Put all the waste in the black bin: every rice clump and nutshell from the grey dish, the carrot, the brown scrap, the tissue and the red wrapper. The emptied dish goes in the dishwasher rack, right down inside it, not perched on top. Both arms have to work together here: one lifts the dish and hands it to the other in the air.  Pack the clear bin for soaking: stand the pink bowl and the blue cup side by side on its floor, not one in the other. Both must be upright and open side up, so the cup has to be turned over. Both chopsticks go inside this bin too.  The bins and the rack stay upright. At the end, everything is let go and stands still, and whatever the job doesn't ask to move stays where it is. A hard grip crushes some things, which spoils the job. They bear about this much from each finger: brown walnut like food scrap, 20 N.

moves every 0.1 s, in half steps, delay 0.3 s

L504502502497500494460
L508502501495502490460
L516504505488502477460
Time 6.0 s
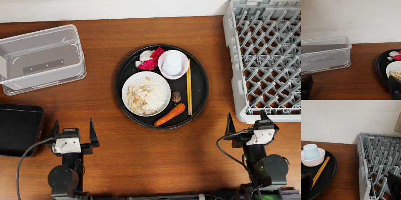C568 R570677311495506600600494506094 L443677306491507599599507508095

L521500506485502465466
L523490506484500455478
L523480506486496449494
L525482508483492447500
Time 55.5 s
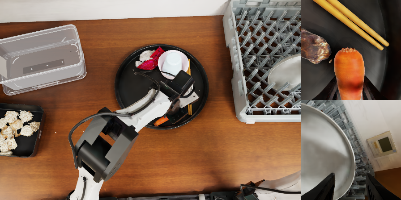C568 R637675351484529594544417533039 L522719326522597514556499417030

R498510496 L500496500500500500495
R498508496 L500496500500500500505
R501502490 L500486502
R503496484 L500476502504500498500
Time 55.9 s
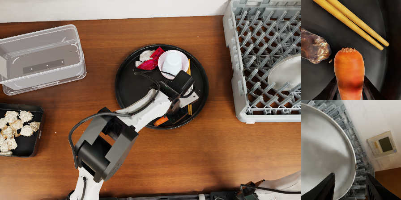C568 R637675351484529594545417533039 L522719326522597514556499417030

R504490472 L500450504507500493500
R503480464 L499426506511498491500
R500468458504496496500 L482414506513494489500
R496456456505494492500 L468414507515492489500
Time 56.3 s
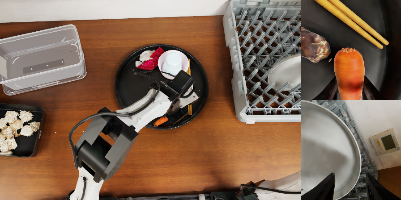C568 R638678349485531594548420534039 L522719325521597513556499417030

R481456466504494496500 L442432503513486491500
R470458475502492498500 L418452505510480495500
R462462479500492502500 L410462506508478495500
R451464488499494506500 L410464508510478495500
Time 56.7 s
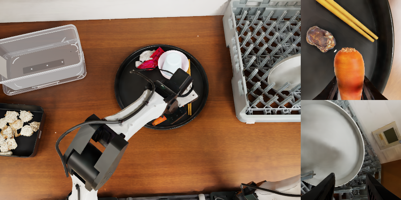C568 R639677342486534593552422536039 L518709324524596517557501418030

R442466497495496510500 L412462508510478495500
R436468502491498515500 L414462509512480495500
R432474508487500517500 L414462509512480497500
R435478510485502517500 L412466506510480497500
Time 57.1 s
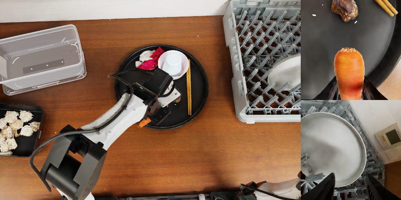C568 R634674339483536592556427539039 L503706323521596519566500425030

R439480509485504517500 L412468506510482497500
R439482511485504517500 L410472502510482499500
R439482511483506516500 L411474498508482499500
R439482511483506516500 L413474496508484499500
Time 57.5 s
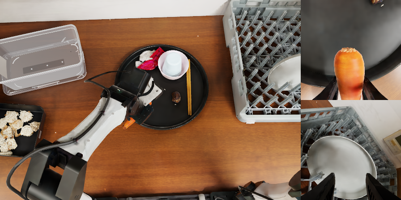C568 R623673341478542588563438546039 L489703323519595524574502433030

R441480513483508514500 L411476498508484499500
R445478513485508513500 L411478496508484499500
R445476515485508513500 L413478496506484499500
R447472519487508511500 L413480494506484499500
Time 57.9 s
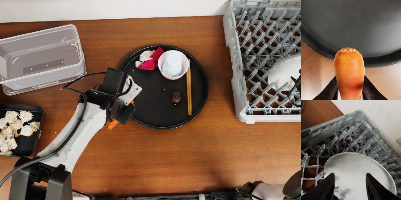C568 R612673342474549583570451552039 L474700323516595528581503442030

R448468521487510509500 L413480496508484499500
R450462524489510507500 L413482494508484499500
R452458524491510507500 L415484493506486499500
R452458526491512507500 L415484493506486501500
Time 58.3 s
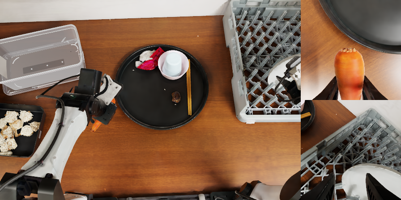C568 R602676344470557576575465556039 L459699322513595530587504451030

R452460526490512505500 L417484493506486501500
R450462526490512505500 L415484493508486501500
R452464528490512505500 L413484494508486501500
R452468528490512505500 L415482495508486501500
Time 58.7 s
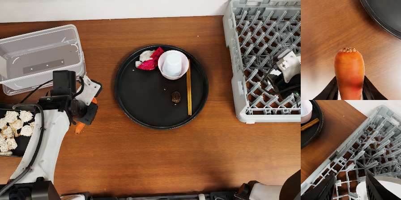C568 R592676347469564571579476556039 L445698321509595531592504461030

R452474530488512505500 L415482497508486501500
R453482532486514505500 L414482501508486503500
R453490532486514505500 L410482506508486503500
R453492532486514503500 L408484508508486503500
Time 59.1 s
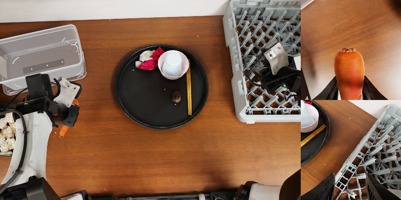C568 R583674349469568566582483555039 L431698318506594532595505471030

R453492532486514503500 L408484508508486503500
R453490534488514501500 L408484508508486503500
R453490534488514501500 L406484508508484503500
R453490534488514501500 L404486508508484505500
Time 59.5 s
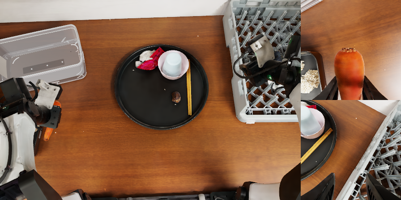C568 R574675352470574560585491553039 L416698317502594533598505480030

R453492536490514501500 L404486508506484505500
R451492536492514499500 L404488508506484505500
R451494534492514499500 L402488508508484505500
R451494534492514499500 L402490505508484505500
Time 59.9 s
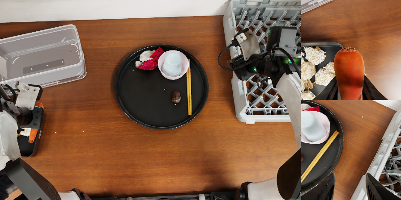C568 R565677356472579555587497549039 L402698316498594533599506490030

R451496534492514499500 L400490507509482507500
R451496534492514497500 L398490507509482507500
R449496535494514497500 L398490507507482507500
R449498535496514496500 L396492505507484507500
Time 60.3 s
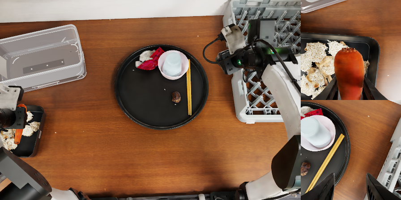C568 R556678359475583550590501545039 L388700316494594533600506500030

R449498535496516496500 L396494503507486507500
R449500533495514494500 L398498501507486507500
R449500533497514494500 L398498499505490508500
R449502533497512494500 L400500501505494506500
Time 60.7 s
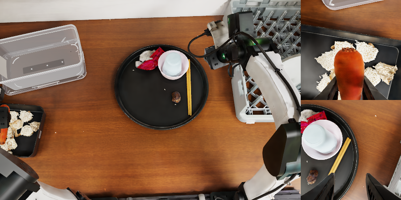C568 R547681363478586545592502540039 L374701316490594533599507509030

R449502533499512494500 L402500499505496506500
R447504533502508496500 L415512497504498502500
R448504531502506496500 L428520498502500500500
R464498523 L452514500
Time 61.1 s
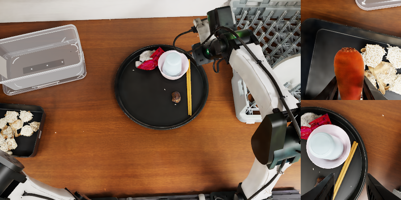C568 R539683366482589542594502535039 L359703315487594533599508514030

R468498523504500498500 L470520501502502500500
R470496521 L482520502502500500500
R466496521506496497500 L482524504502500500500
R466498519504496498500 L480522504502498500500
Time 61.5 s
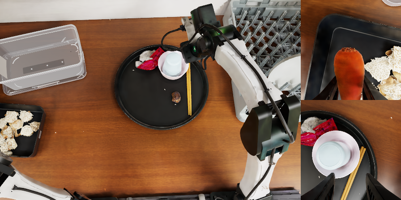C568 R532686369484590541594502533039 L352708315490594531599506514030

R472496519504496498500 L480518504
R477496516 L478512504504498502500
R481494514506498497500 L478506504
R479494514506496497500 L480508504502498502500
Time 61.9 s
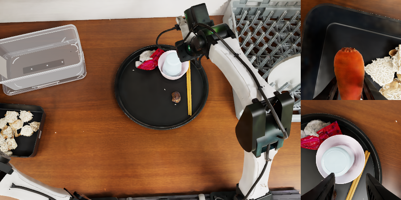C568 R528687370484590541594501535039 L352714315493595529599503513030

R475494514506496497500 L478506504
R473496516506496499500 L476506504
R477494516506496499500 L478502504
R481492516506496499500 L478498504
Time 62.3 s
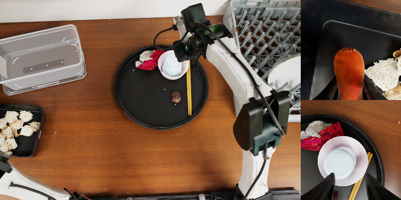C568 R527688371484590541594501535039 L352716314494596528599502513030

R485488515506498499500 L480496502
R485488513506498499500 L480496502
R485488513506498499500 L480498502
R487490511506498499500 L480496502
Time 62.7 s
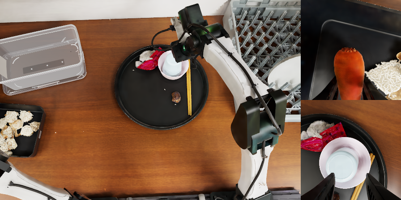C568 R525689371483590540593501536039 L352717315494596528599502513030

R487490511506498499500 L480496502
R487490511506498499500 L480496502
R487490511 L480496502
R487490511 L480496502
R489490511 L484496501
R495494508 L488494501
R499498506 L492496501
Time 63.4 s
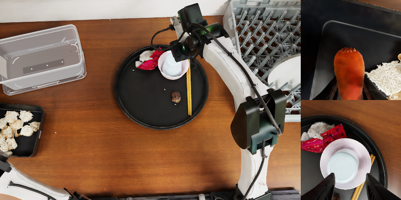C568 R524688372483590541593501536039 L351717315493596529599503513030

R500500504 L494496503
R500498504 L494496503
R500498504 L494496503
L496496502
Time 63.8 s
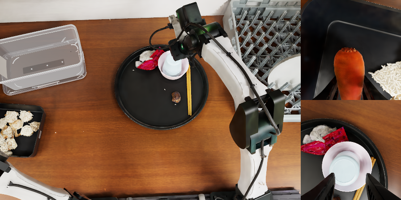C568 R524687372483589542593501537039 L350717315492595529599504514030

L496498502
L496498502
L496498502
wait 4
R496510498498498498540 L498498500500500498519
R492518497496496498540 L500498500500500498519
R485542493492496497527 L502492498500500500511
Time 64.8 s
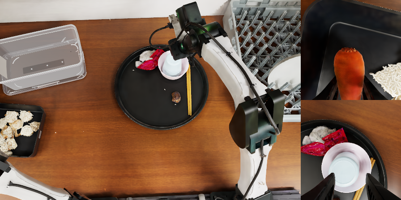C568 R524687373483589543593500536039 L350717315492595530599504514030

R481558490490494495509 L508488495
R485570491487496493500 L510464495502500502500
R493574491485496493500 L508440495505500506500
R499568492485498493500 L513418487511502507500
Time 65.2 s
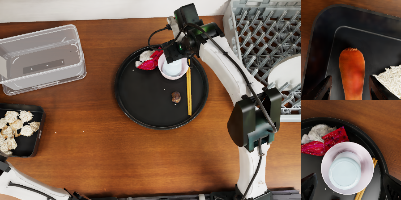C568 R522692373484590540593500538087 L348716316491595531599505514048

R501558494490500495500 L518400478515502509500
R502538496494500497500 L533404459517504507500
R502522496 L549424444516506501500
R501514494 L561442436516508495500
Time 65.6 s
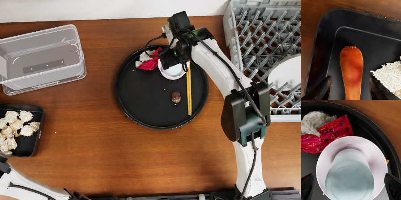C568 R521703372486594533592500538087 L348709315489593534599507514048

R501512492 L563448434517510492500
R503514492 L565448438517512492500
R503514492 L563448444518512494500
R503514492 L558454455518512496500
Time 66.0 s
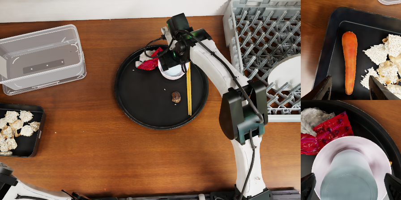C568 R521704372487593533592500538087 L353699304489590542599505514048

R503514492 L553460463516512497500
R501514492 L550468472514512497500
R503514490 L546474476512510497500
R503514492 L541480482508508497500
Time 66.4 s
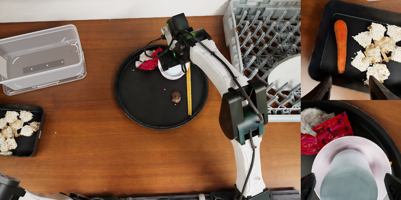C568 R521704372486593533592500538087 L359692295493586550599502511048

R503514490 L537482485506506497500
R503514490 L535484487506506495500
R503514490 L537484485506504495500
R503514490 L533484485506504497500
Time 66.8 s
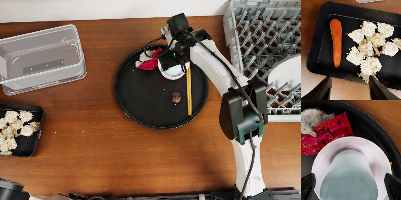C568 R521704372486593533592500538087 L362689292495584553600500509048

R503514490 L535482485506504497500
R503514490 L533484487506504497500
R503514490 L532488493
R503512492 L528492496
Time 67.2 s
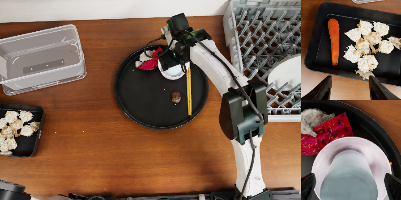C568 R521704372486593533592500538087 L363688290496583555600500508048

R501506494 L528494498
R502506496 L528496498
R502504496 L528496498
R502506496 L528494498
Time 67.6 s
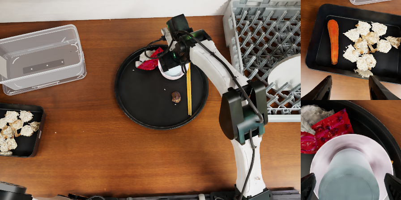C568 R521705372487594532592500538087 L363687289496583556600500507048

R502504496 L526494498
R502504496 L526494498
R502504496 L526494498
R502504496 L526494498
R502506496 L526494498
R502506496 L520494498
R500504496 L512496499
L508500499
L506502499
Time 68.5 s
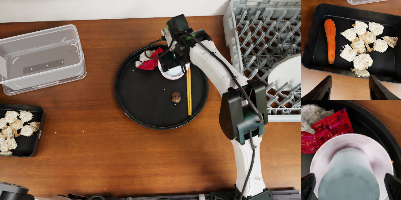C568 R521706371487594532592500538087 L366686289497582557600499507048

L506502499
L504502500
L504502500
L504502500
L504502500
L504502500
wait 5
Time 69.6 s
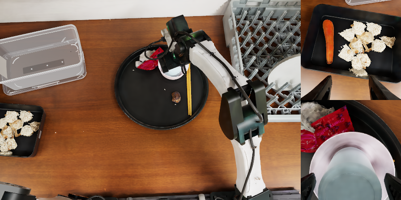C568 R521706371487594532592500539087 L367686289498582557600498506048

R500500500498500500495 L510502503498500498500
R500500500498500500495 L521502506496500496500
R500498500500500500490 L543504514493502493500
R500496504500500500490 L560508519489502491500
R500494504500500502490 L572510524487500489500
R498494504502500502490 L576514523483498487500
R498492504502500502490 L578514521481496488500
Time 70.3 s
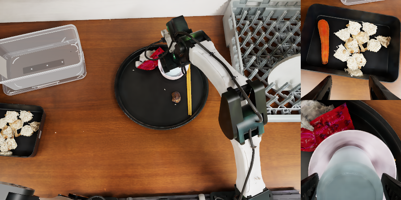C568 R521707371487594531592500539075 L373686290501583556600496504048

R498486504502500502490 L576516519481494490500
R498480504504500502490 L576516517479494490500
R499458506508500503495 L576514517479492490500
R499436506512500505495 L574514518479492492500
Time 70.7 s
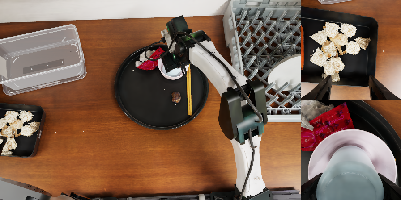C568 R521707371488594530592500539064 L387687295507586551600491500048

R499408506519500508495 L574514516479490494500
R499380506523500510505 L574516516480490496500
R499354508529500514500 L572516516478488496500
R508346505529500514500 L570514518480486498500
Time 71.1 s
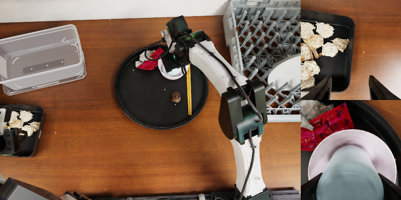C568 R521706370487594531592500539064 L404688300513589544599486499048

R520354500527502512500 L568514518480486500500
R543376492521502508500 L568514518480486502500
R563394486515504507500 L564512521482484502500
R581406485510506505500 L564512521482482504500
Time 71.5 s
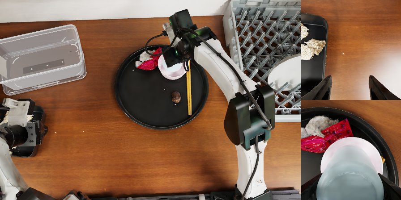C568 R521692371484590540592500539064 L417689303515592537599484498048

R585406485510506505500 L562512523484482505500
R581410481511504507500 L562512525487482507500
R576412475513504507500 L560512525487482509500
R578420471511504507500 L561512527489482511500
